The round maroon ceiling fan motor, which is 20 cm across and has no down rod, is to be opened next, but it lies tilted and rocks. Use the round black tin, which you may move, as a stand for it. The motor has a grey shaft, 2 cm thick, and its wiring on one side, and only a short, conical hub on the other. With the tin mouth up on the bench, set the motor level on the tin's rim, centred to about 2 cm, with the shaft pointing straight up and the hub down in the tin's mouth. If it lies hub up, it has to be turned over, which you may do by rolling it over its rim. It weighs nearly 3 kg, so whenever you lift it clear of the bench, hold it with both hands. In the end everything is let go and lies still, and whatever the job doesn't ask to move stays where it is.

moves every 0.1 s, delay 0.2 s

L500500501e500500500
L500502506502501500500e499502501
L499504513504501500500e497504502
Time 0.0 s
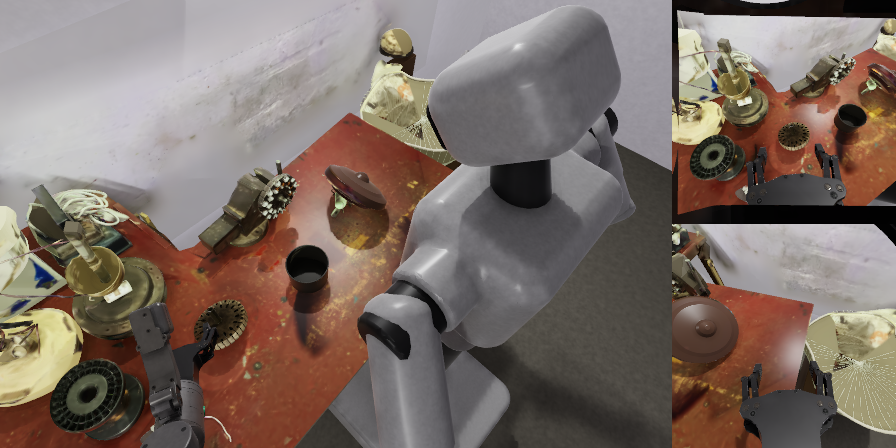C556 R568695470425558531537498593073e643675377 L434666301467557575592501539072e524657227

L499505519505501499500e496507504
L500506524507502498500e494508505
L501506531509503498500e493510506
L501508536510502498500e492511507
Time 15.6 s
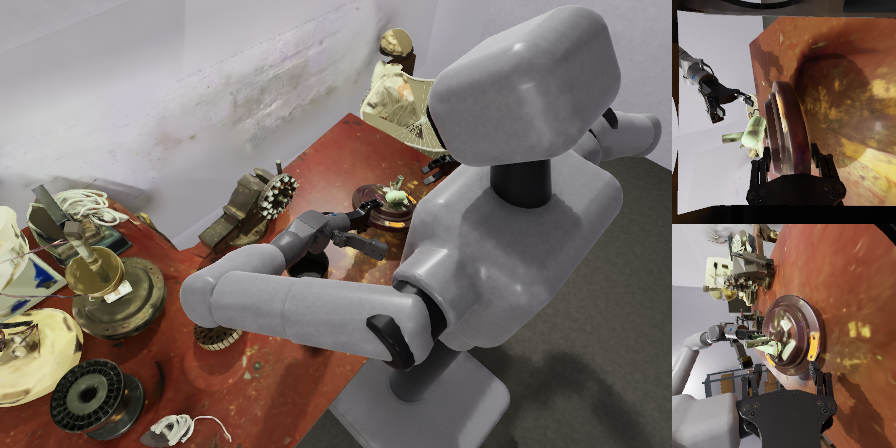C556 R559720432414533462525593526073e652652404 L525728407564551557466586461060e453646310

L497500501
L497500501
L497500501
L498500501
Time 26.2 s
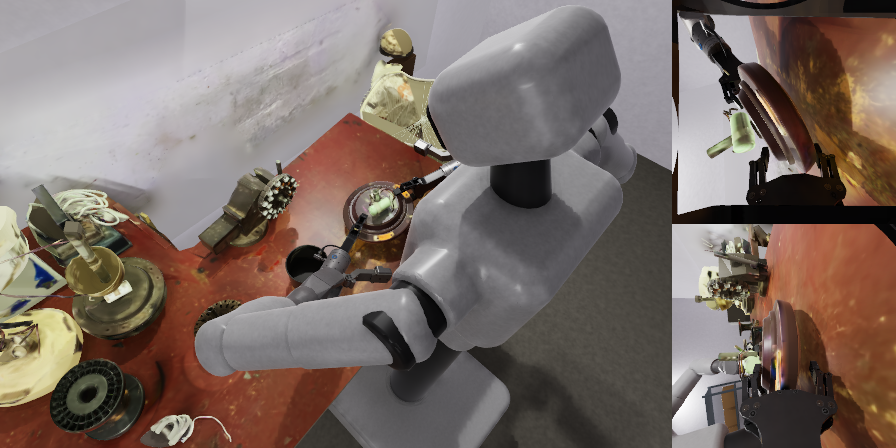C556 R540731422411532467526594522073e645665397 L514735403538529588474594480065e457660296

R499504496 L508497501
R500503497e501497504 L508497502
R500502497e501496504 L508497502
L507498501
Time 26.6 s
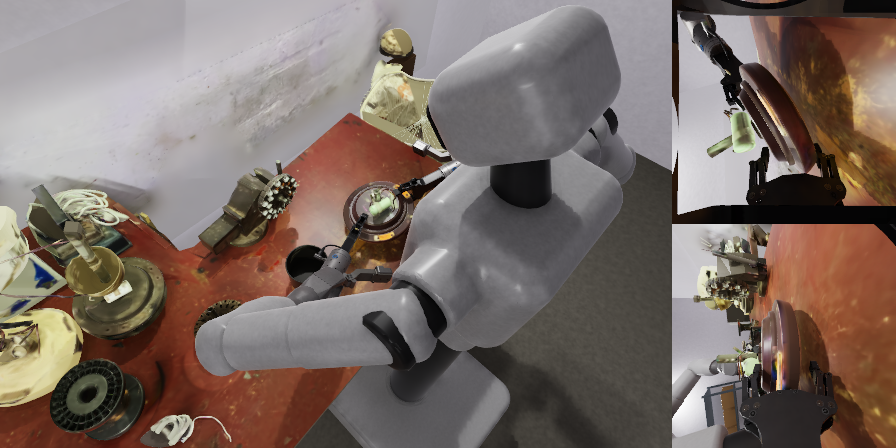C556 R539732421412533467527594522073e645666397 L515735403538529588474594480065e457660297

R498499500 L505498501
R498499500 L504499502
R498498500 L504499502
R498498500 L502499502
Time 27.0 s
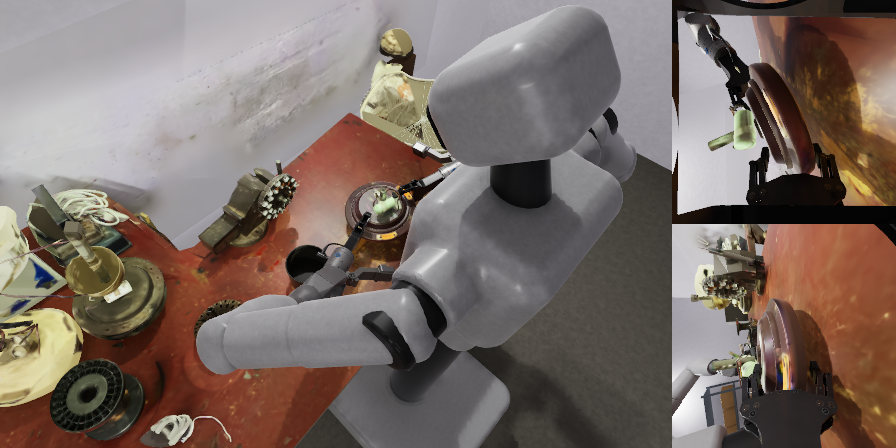C556 R539732421412534467528594522073e645665397 L517734404539528587474595481065e457661297

hold
hold
hold
hold
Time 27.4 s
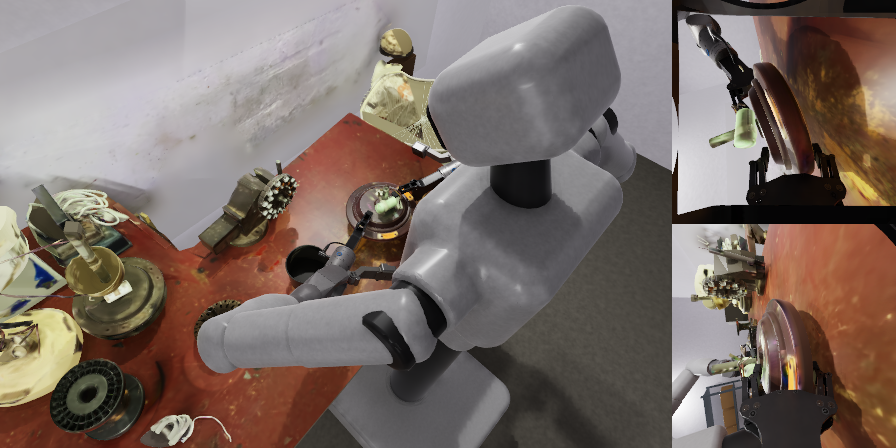C556 R539732421412534467527594522073e645665397 L518733404539528587474595481065e458661298

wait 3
R500500500500500500472 L500500500500500499480
R500499500500500500472 L500500500500500499480
R499496499499500501481 L500500500500500500483
R499496499500500501481 L500499500500500500483
R499491499499500502481 L500493500499500500483
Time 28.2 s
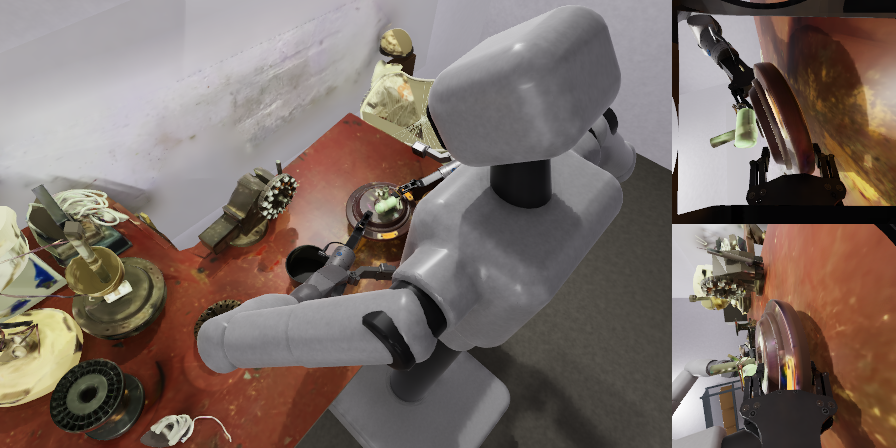C556 R539733421412535467528593522065e645665398 L518733404540528587475595481063e458661298

R499485499 L500487500499499501490
R497481501499500503490 L498482502
R495477504499501505490 L496477505502499502490
R494475505499501505490 L495475507502500502490
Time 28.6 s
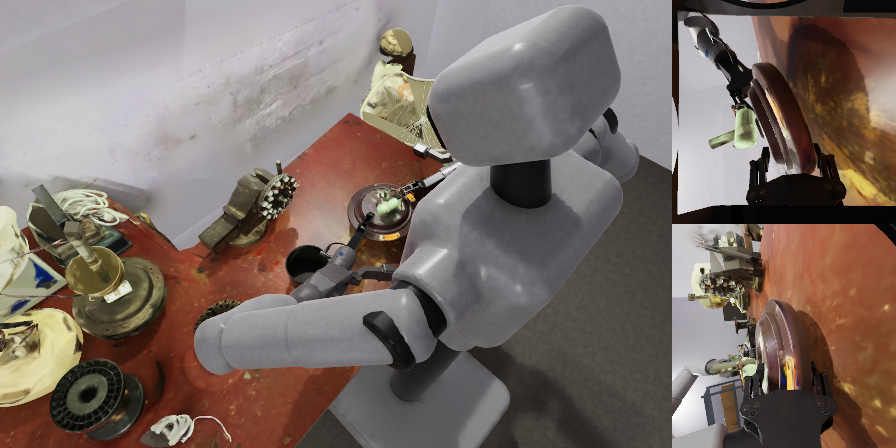C556 R540732419413535466529593521065e647664397 L519732403540531586474594478063e457659297

R495475505499501505490 L496475506502500502490
R495477505500501505490 L496477506
R495482504500501504490e503493505 L497483506
R495487504500501503490e501495505 L497488506
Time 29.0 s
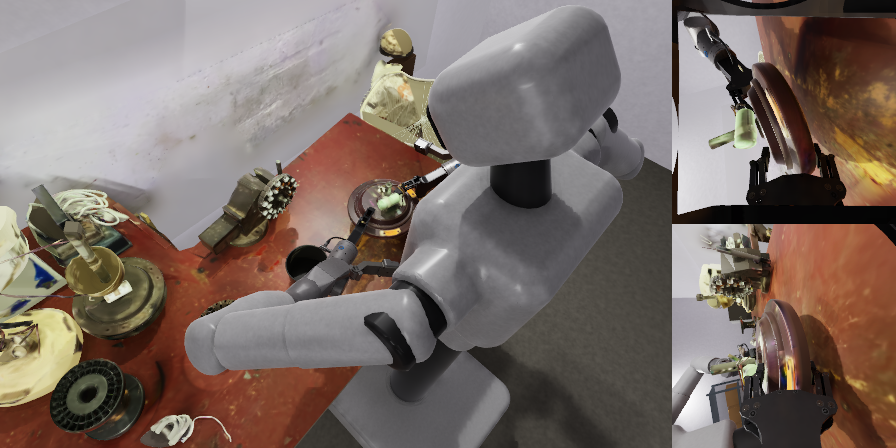C556 R540727419412533465527594520065e648662397 L519727403539533586472593477063e454656296

R495490504 L497490505
R495490504500500503490 L497491505
R495490504500500503490 L497491506
R495490504500501503490 L497491506
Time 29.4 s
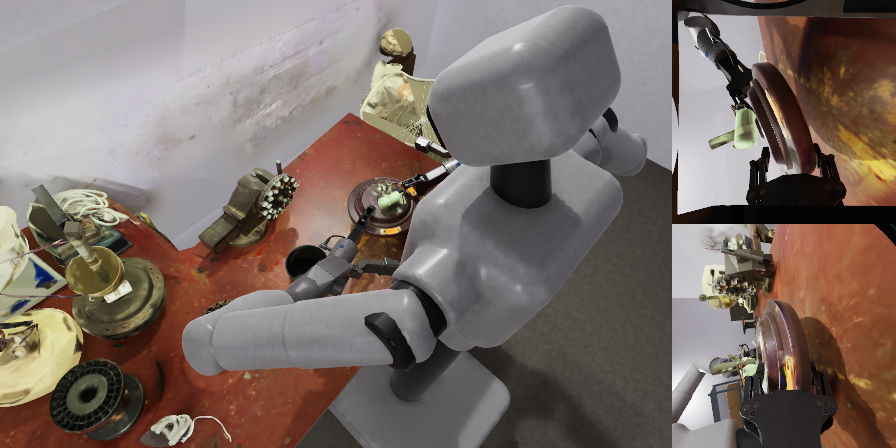C556 R540725419412532465527594519064e649660398 L519725403539533586472593477063e454655295

R496494502500501502484 L507488504502501499486
R496494498500500502484 L511487504503502498488
R496495497499499502484 L513486504503503497489
R496495497 L514485504504503497490
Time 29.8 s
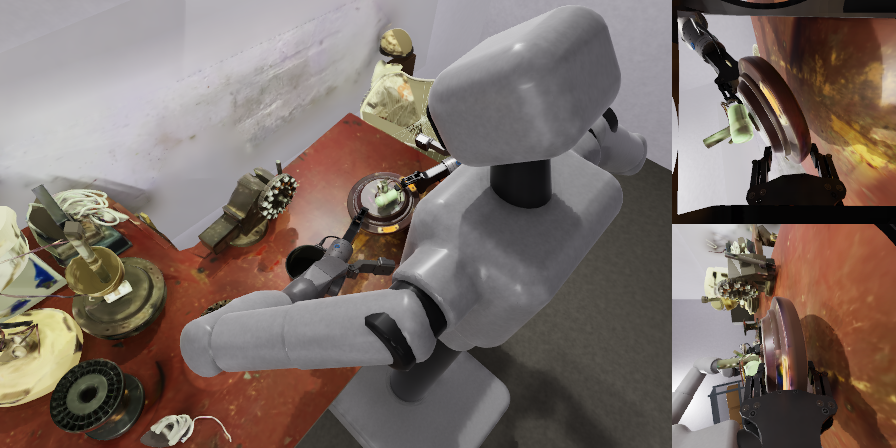C556 R540724421411532467526594520062e649660399 L514727403535536587470592474057e453654295

R497496498 L512484505504502498492
R500500500500500500490 L500500500500500500495
R500500500500500500490 L500500500
hold
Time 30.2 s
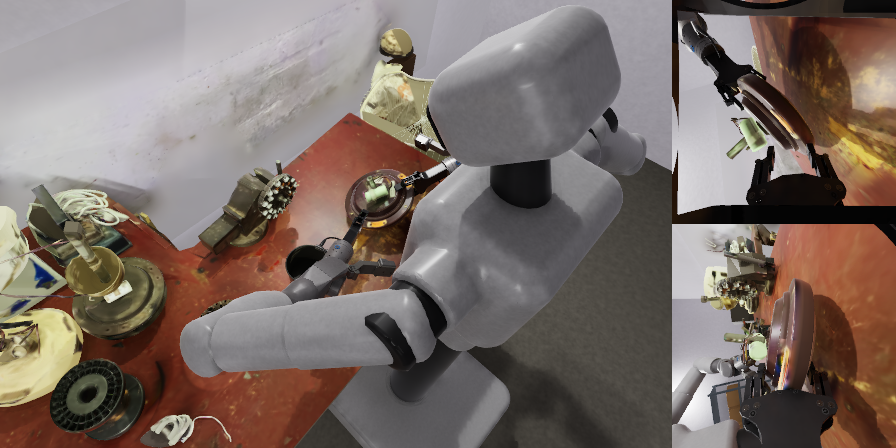C556 R540724421412532466527594520062e649660399 L515728403536537586470592473049e453654295

R499503500 L502497501
R499508501 L502500499
R499507502 L502500499
R501505502 L502500499
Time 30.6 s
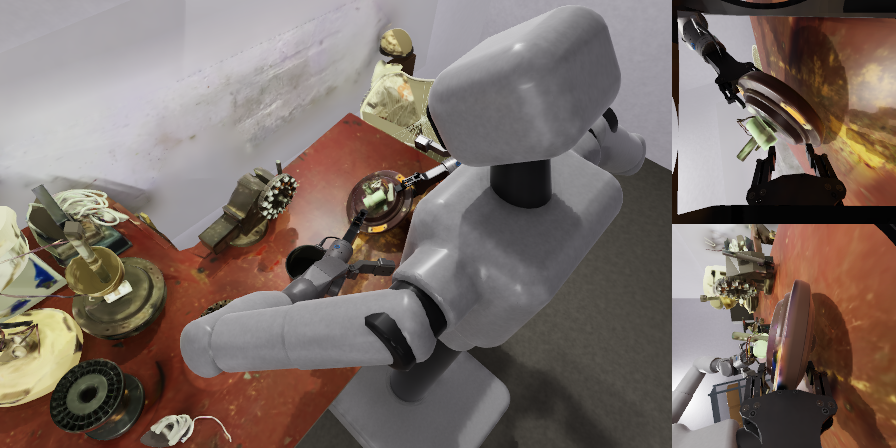C556 R540725421412531465526595519061e648661399 L514727403535536586470592474046e453654294

R502505502 L502501499
R502505502
R502505502
R502505502
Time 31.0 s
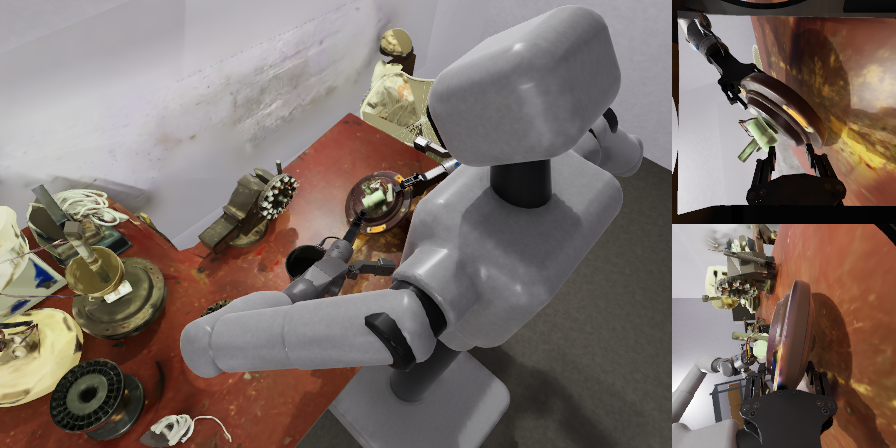C556 R540726420411530465525595519061e648661399 L515727403536536586470592474046e453654294

R502505502
R503506502 L499499500499504499527
R503508502 L498497500498507499527
R504509502 L492496502498506499518
R504509501 L493497502499505499500
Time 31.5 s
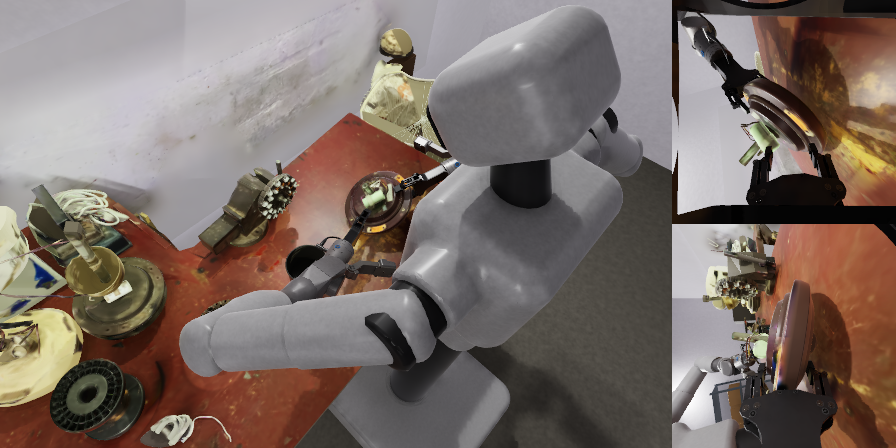C556 R540726421411530466525595519061e648662399 L516727402540536584471592475062e453654295

R504508500 L493498502499505500500
R503504500 L494498501499505500500
R502503501 L494497501499504499500
R502504501 L495498501499504499500
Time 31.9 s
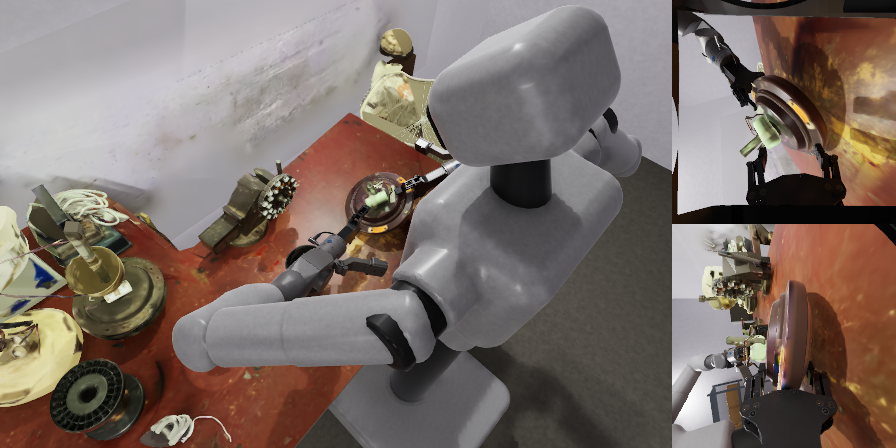C556 R541728421411531466526595520060e647662399 L515726402548537579470592475072e452650296

R503505501 L495498502499504499500
R503505500 L495498502499503500500
R504506500 L496498502499504500500
R504507500 L496498501499504499500
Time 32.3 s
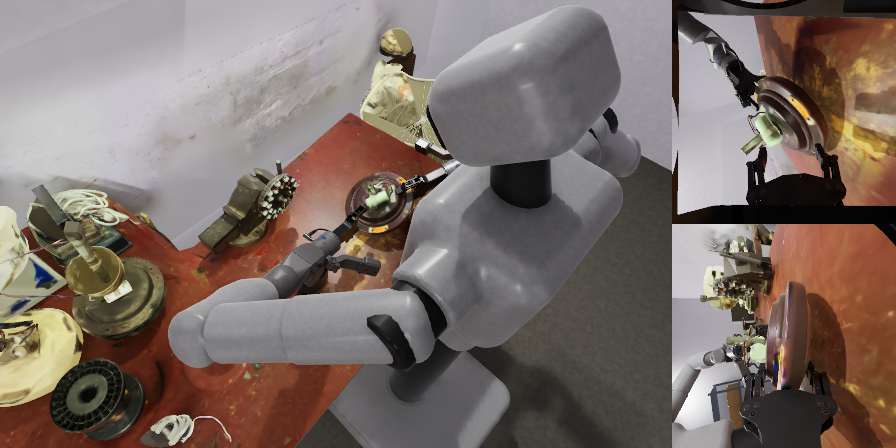C556 R541728421411530466525595519060e647662399 L514725402554537575470592476072e451648297

R505508500 L495497502499504499500
R505509500 L496497502499504499500
R506510500 L496497502499504500500
R506511499 L496498502499504500500
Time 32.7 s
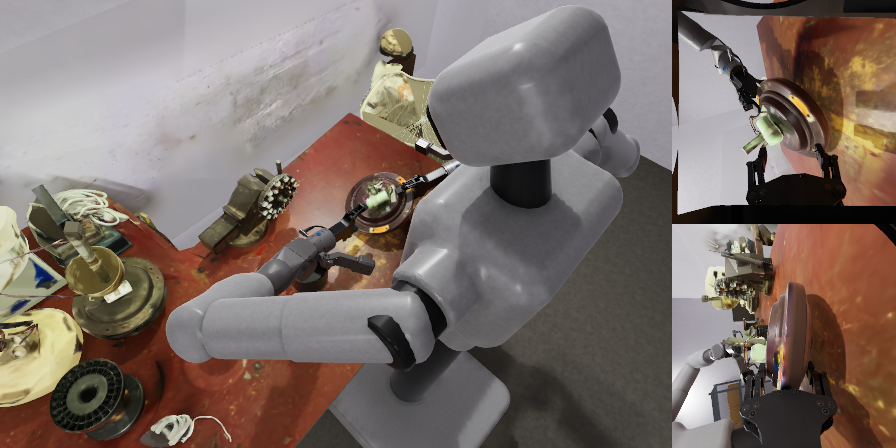C556 R541728422411529466524595519060e647662399 L514724402560538571470592476072e451647298

R506511499500500497490 L497498502
R506510499500500497490 L497499502
R506511498500500497490
R506511498500500496490
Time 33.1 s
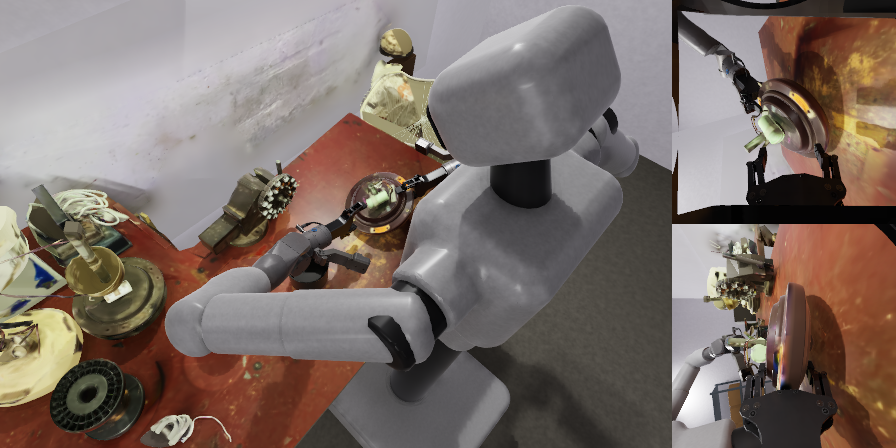C556 R541728422410528466523595519060e646663399 L513723403563538568470592477072e450646300

R506511498501499496490
R506510498501499496490
R506510498501500497490
R506510498500500497490
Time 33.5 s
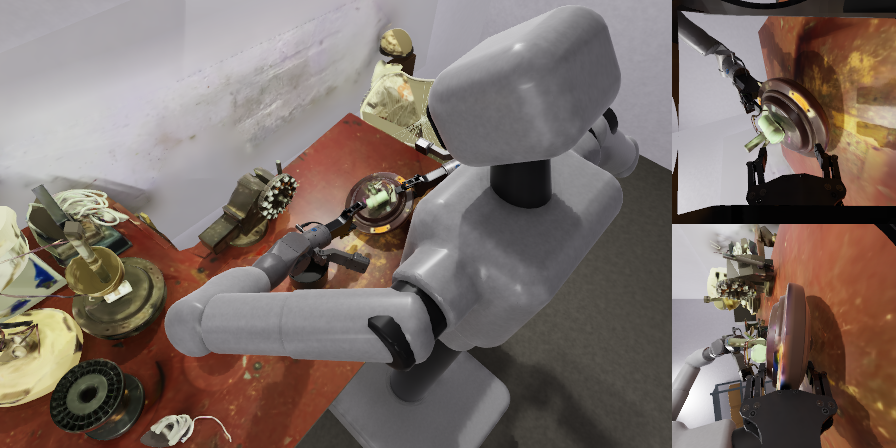C556 R541728422410528466523595519060e646663399 L513723403563538568469592477072e450646300

R506510498500500497490
R506510498500500496490
R506510498500500496490
R506510498500499497490
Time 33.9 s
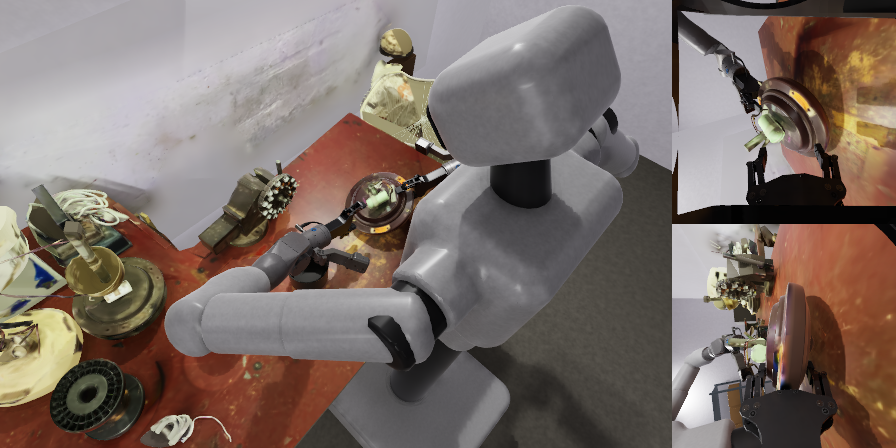C556 R541728422410529466523595519060e646663399 L513723403563538568469592477072e450645300

R506510498500499497490
R506510498500500497490
R506510498500500496490
R506510498500500496490
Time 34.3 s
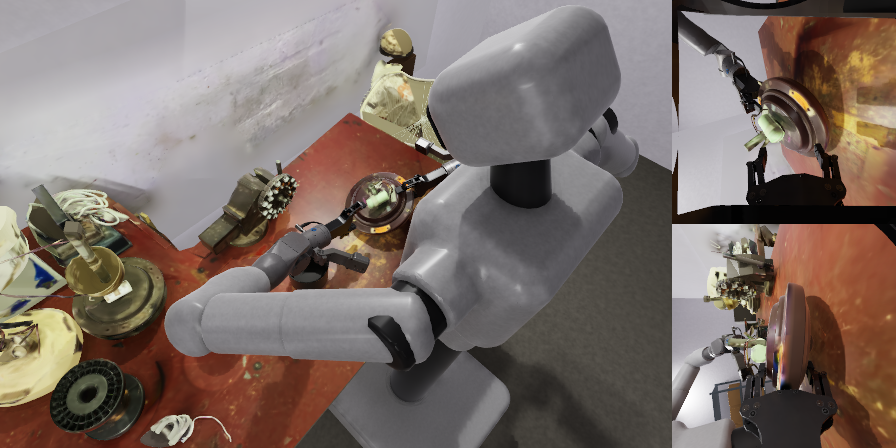C556 R541728422410528466523595519060e646663399 L513723403563538568469592477072e450645300

R506510498500499497490
R506510498500499497490
R506510498500500497490
R506510498500500496490
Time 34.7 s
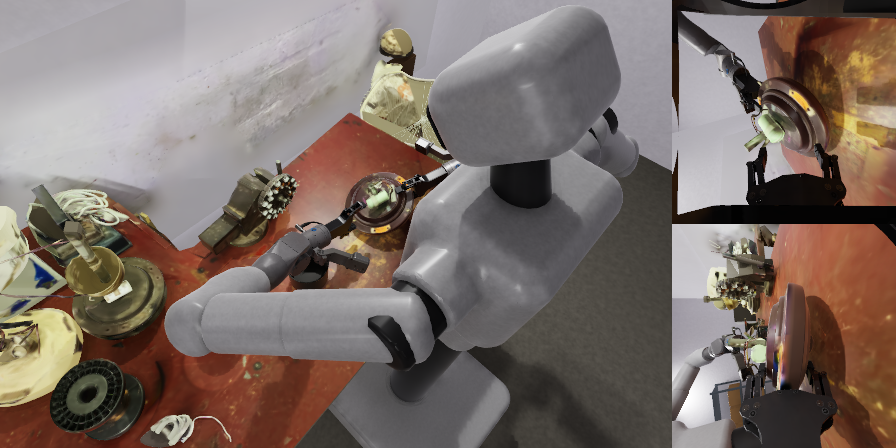C556 R541728422410528466523595519060e646663399 L513723403563538568469592477072e450645300

R506510498500500496490
R506510498501500497490
R506510498501500497490
R506510498500499497490
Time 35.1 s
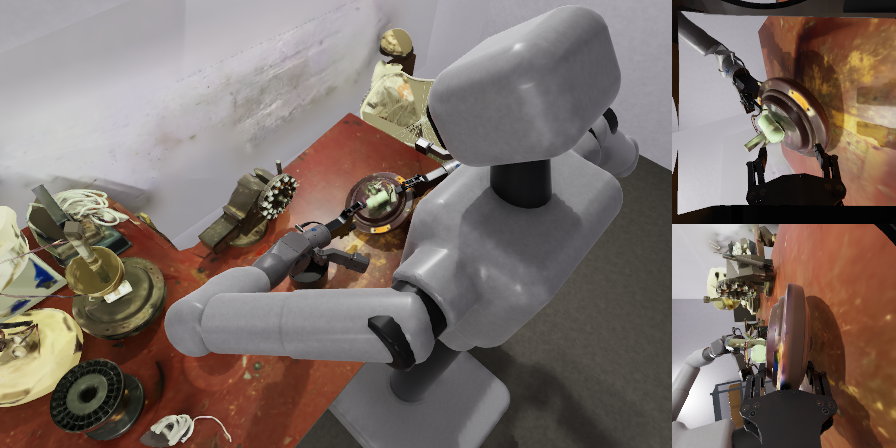C556 R541728422410529466523595519060e646663399 L513723403563538568469592477072e450645300

R506510498500499496490
R506510498500500496490
R506510498500500497490
R506510497500500497490
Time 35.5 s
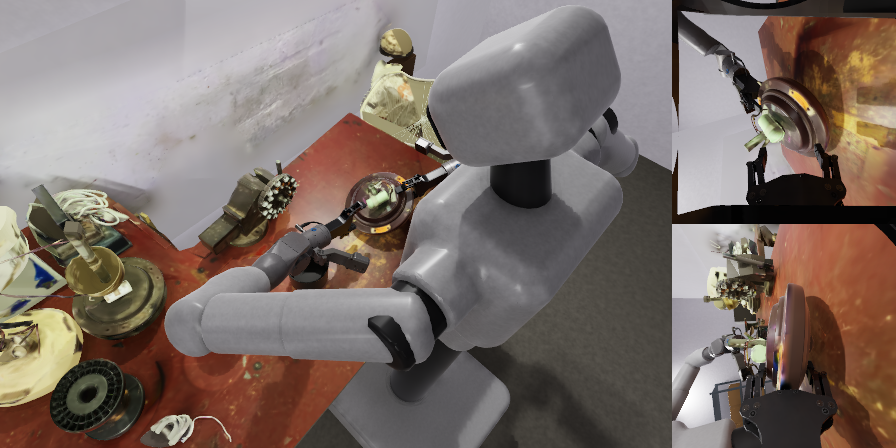C556 R541728422410529466523595519060e646663399 L513723403563538568469592477072e450645300

R506510498500500497490
R506510498500499497490
R506510498500499497490
R506510498500500496490
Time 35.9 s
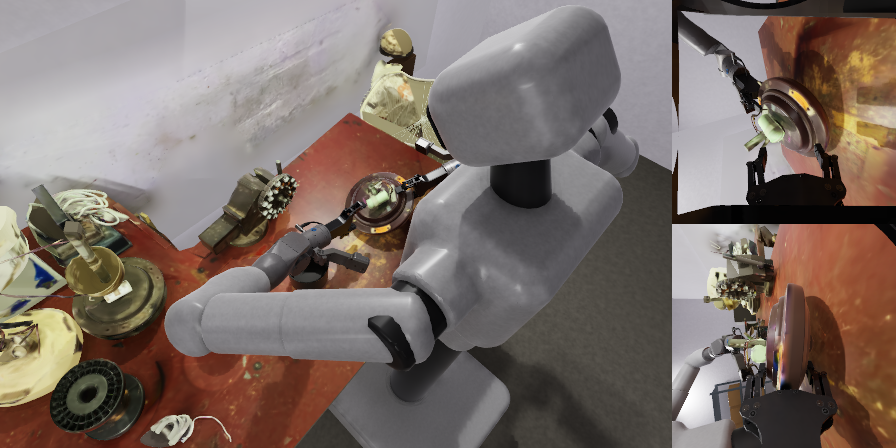C556 R541728422410528466523595519060e646663399 L513723403563538568469592477072e450645300

R506510497500500496490
R506510497501500497490
R506510497501499497490
R506510497500499496490
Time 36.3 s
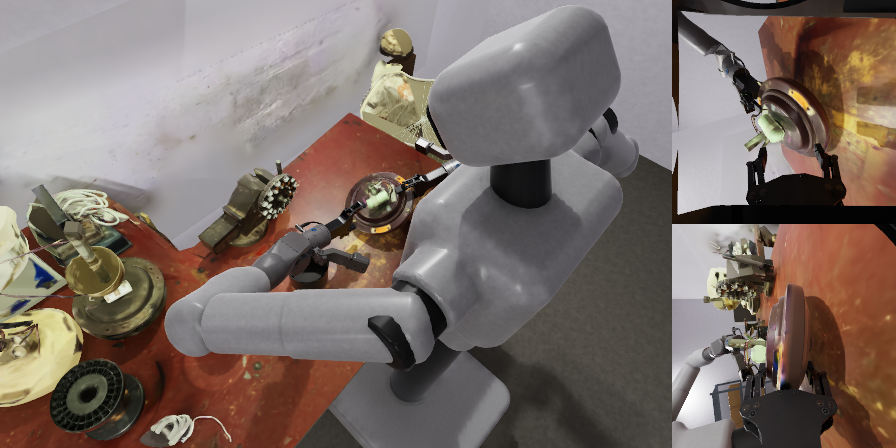C556 R541728422410529466523595519060e646663399 L513723403563538568469592477072e450645300

R506510498500500496490
R506510498500500497490
R506510497500499497490
R506510498500499497490
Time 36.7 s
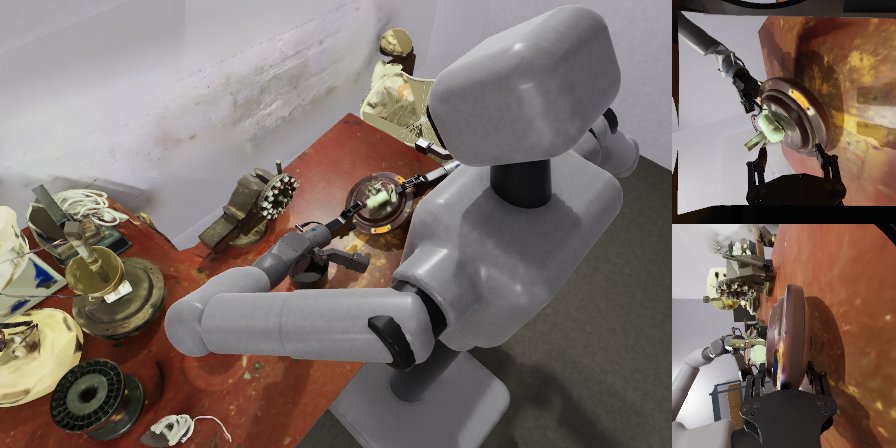C556 R541728422410529466523595519059e646663399 L513723403563538568469592477072e450645300

R506510498500500497490
R506510497500500496490
R506510497500500496490
R506510497500499497490
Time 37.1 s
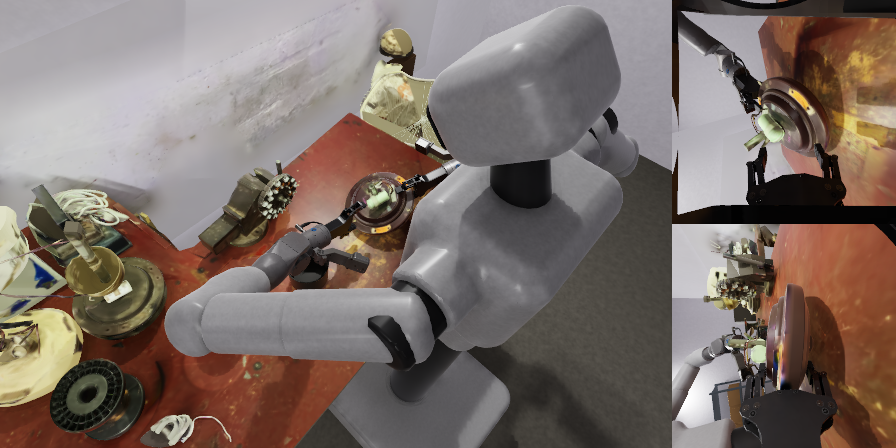C556 R541728422410529466523595519059e646663399 L513723403563538568469592477072e450645300

R506510497500499497490
R506510497500500497490
R506510497500500496490
R506510497500500496490
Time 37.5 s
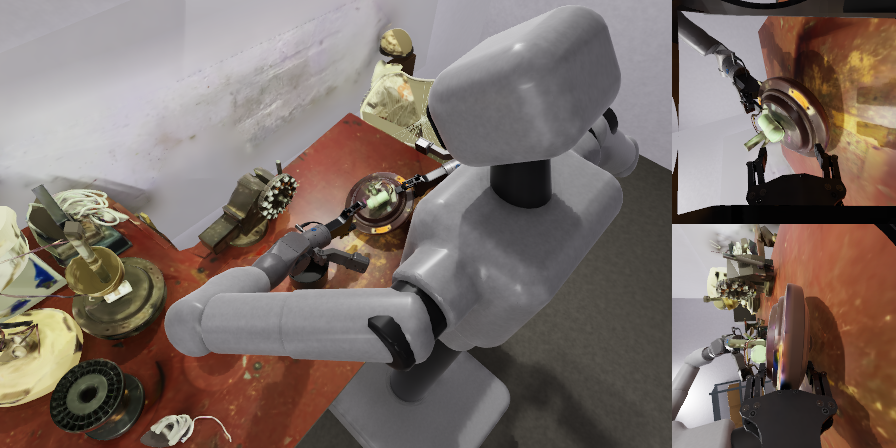C556 R541728422410529466523595519059e646663399 L513723403563538568469592477072e450645300

R506510497500499497490
R506510497500499497490
R506510497500499497490
R506510497500500497490
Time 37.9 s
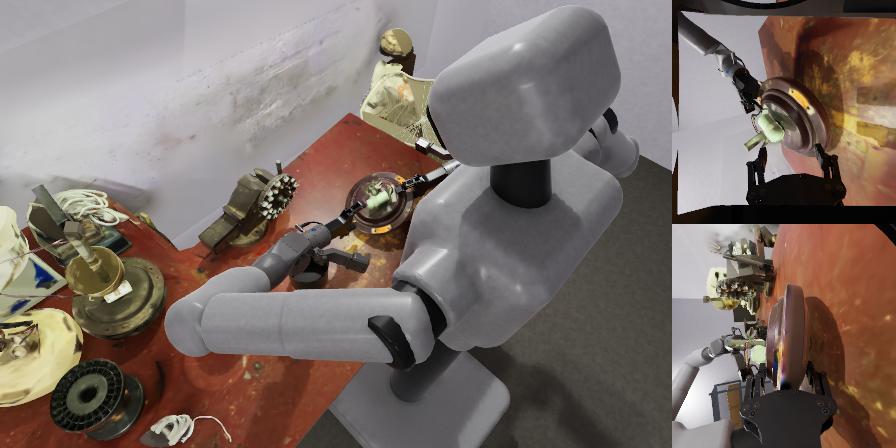C556 R541728422410529466523595520059e646663399 L513723403563538568469592477072e450645300

R506510497500500496490
R506510497500500496514
R506510497500499497514
R506509497500499497511
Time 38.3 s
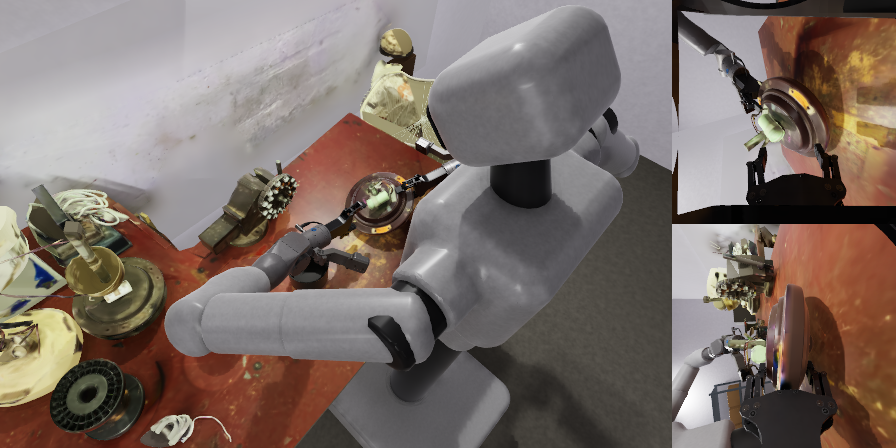C556 R541729422410529467523595520061e646663399 L513723403563538568469592477072e450645300

R503505498
R502503499
R503503499
R502503500
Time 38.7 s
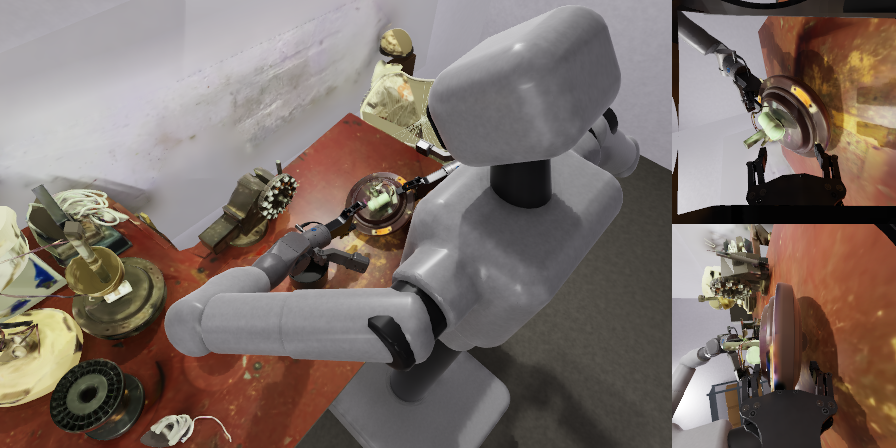C556 R542730422411531466525595520073e646663399 L513723403563538568469592477072e450645300

R502502500
R502502500
R501502500
R501502500
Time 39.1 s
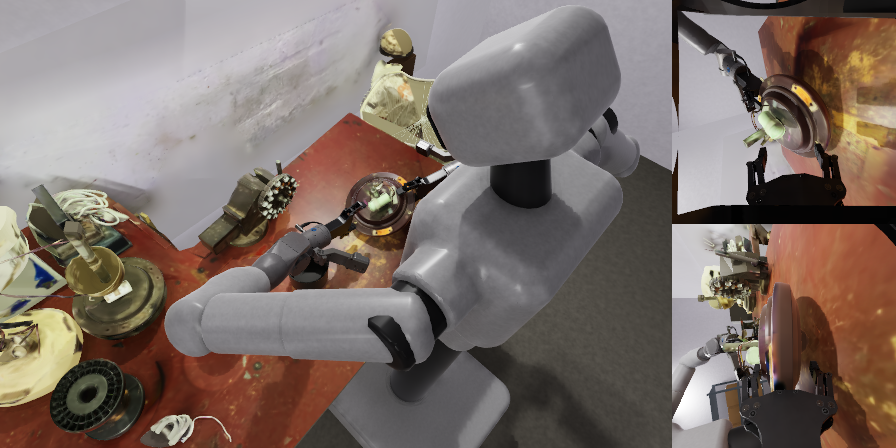C556 R542731422411531466526595520073e646663400 L513723403563538568469592477072e450645300

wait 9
R498499505500498499500
R496496508500497498500
R495495510500497498500
R496495507
R495496505500498499500
R495497504
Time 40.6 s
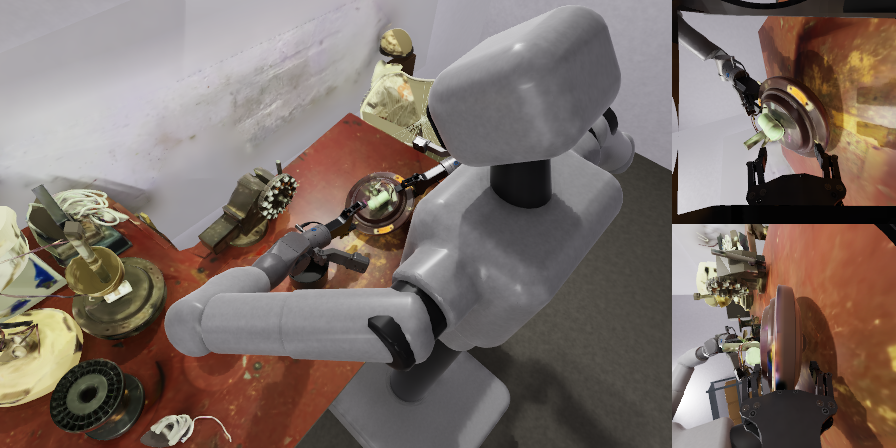C556 R541730424414534463528594520073e645663402 L513723403563538568469592477072e450645300

R494497505500498500500
R494497504e495495512
R494497504500498500500e496494512
R495496503
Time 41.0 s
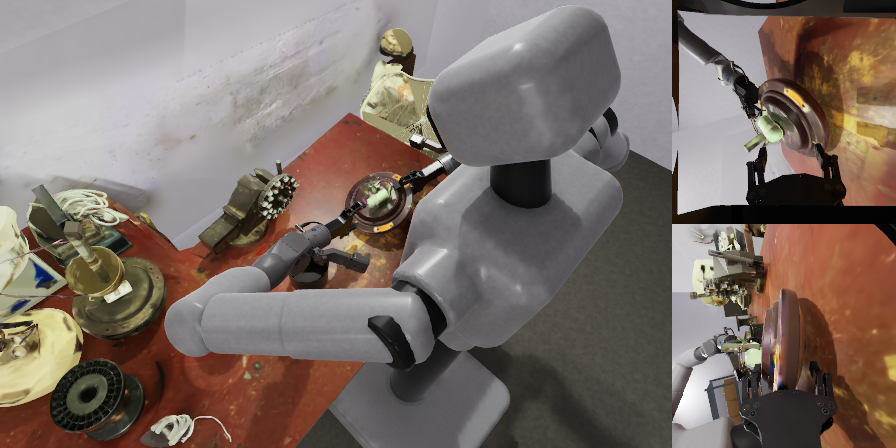C556 R540730426415535461529593521073e643663404 L513723403563538568469592477072e450645300

R495496502
R496496501
R496496500
R496496499
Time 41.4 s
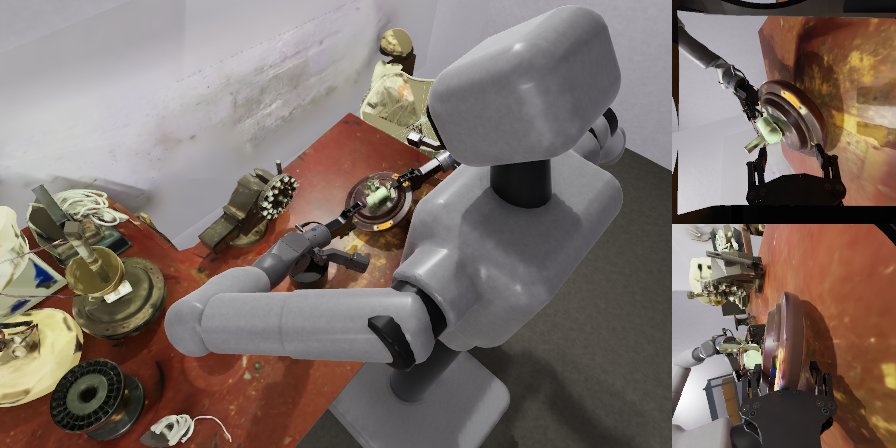C556 R539730427416537460530593522073e642662407 L513723403563538568469592477072e450645300

R497496498
R497496498
R497496498
R497496498
R498497499
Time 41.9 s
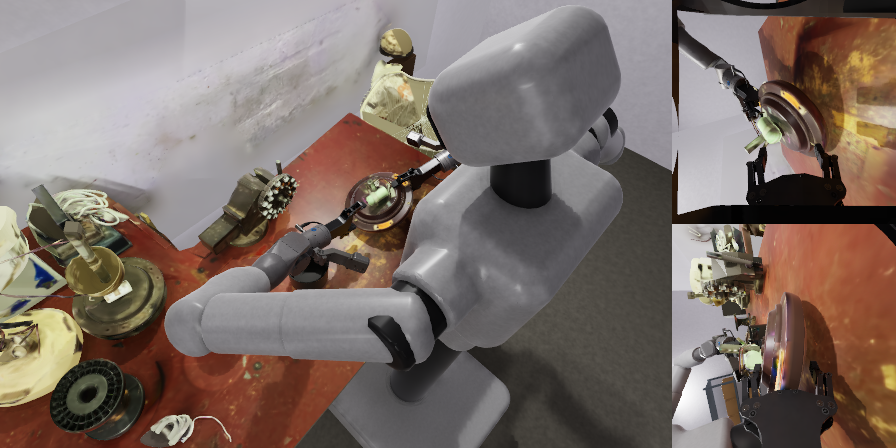C556 R539730427416536460530593522073e641662407 L513723403563538568469592477072e450645300

R499498500
hold
hold
hold
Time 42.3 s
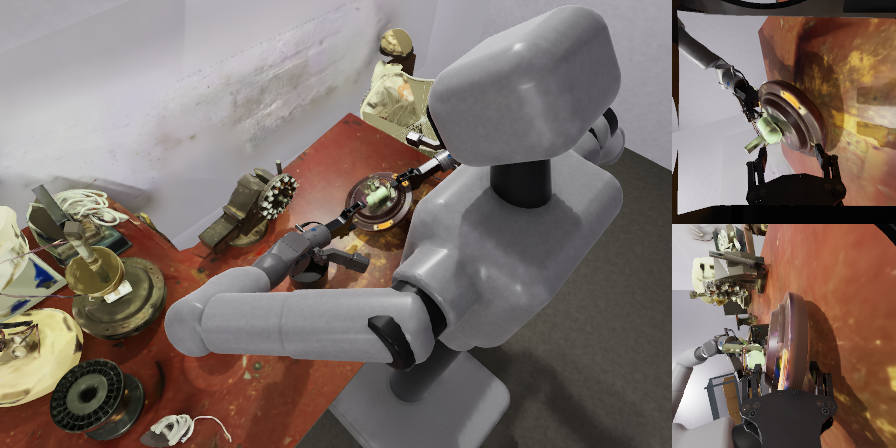C556 R538729427416536459529593521073e641662407 L513723403563538568469592477072e450645300

R498499502497502498491
R497499503494504496491
R499503502496502497494
R502508501e498497506
R509509502500500501500e500493508
R515508503500500502500
